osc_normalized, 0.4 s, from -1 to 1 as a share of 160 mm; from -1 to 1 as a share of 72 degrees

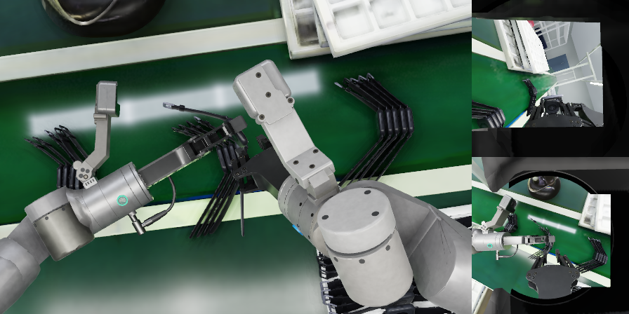R 457 -26 215, 55 32 -77, 41 -91 -8, 24. L 501 -6 179, 41 -91 -7, -20 -16 97, 37. Camera 301 -28 847, 23 4 -97, -12 -99 -7

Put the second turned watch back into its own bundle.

[0.023, 0.014, -0.037, -0.005, 0.002, 0.006, 0.35, -0.001, 0.000, -0.001, 0.000, 0.000, 0.000, 0.28]
